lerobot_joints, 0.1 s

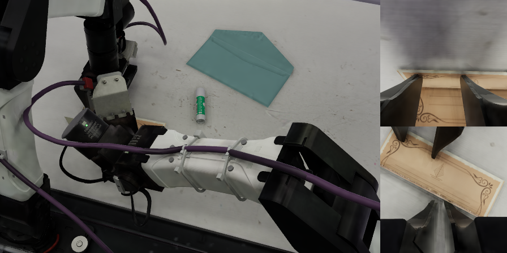R joints 77 130 96 -15 37 33, 206 214 46, 70 39 -59, 49 -87 1, 5. L joints -3 115 76 -64 1 -6, 277 285 14, -21 1 -98, 5 -100 -2, 46. Camera -120 -10 702, 50 13 -86, 26 -97 0
{"right_j1.pos": 77.3, "right_j2.pos": 130.0, "right_j3.pos": 95.7, "right_j4.pos": -15.3, "right_j5.pos": 36.8, "right_j6.pos": 33.3, "right_grip.pos": 6, "left_j1.pos": -3.4, "left_j2.pos": 115.3, "left_j3.pos": 76.3, "left_j4.pos": -63.7, "left_j5.pos": 0.7, "left_j6.pos": -6.4, "left_grip.pos": 51}

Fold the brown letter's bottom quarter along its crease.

{"right_j1.pos": 75.6, "right_j2.pos": 131.1, "right_j3.pos": 98.7, "right_j4.pos": -16.8, "right_j5.pos": 36.3, "right_j6.pos": 32.5, "right_grip.pos": 5, "left_j1.pos": -3.5, "left_j2.pos": 115.1, "left_j3.pos": 74.8, "left_j4.pos": -61.7, "left_j5.pos": 0.2, "left_j6.pos": -6.2, "left_grip.pos": 50}
